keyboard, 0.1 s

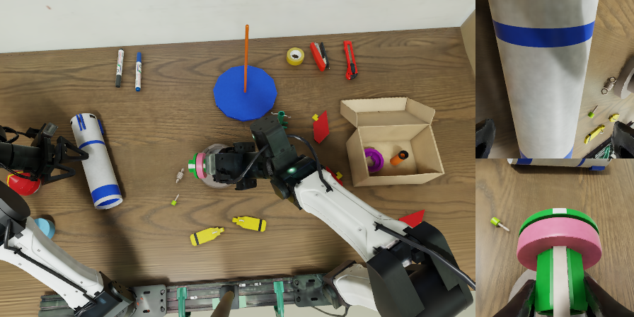R -53 690 234, -79 58 18, -5 -37 93, 30. L -415 751 257, 66 74 13, 68 -66 31, 76. Camera 835, 0 94 34, 100 0 0

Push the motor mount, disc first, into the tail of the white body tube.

R> x30 L> r1
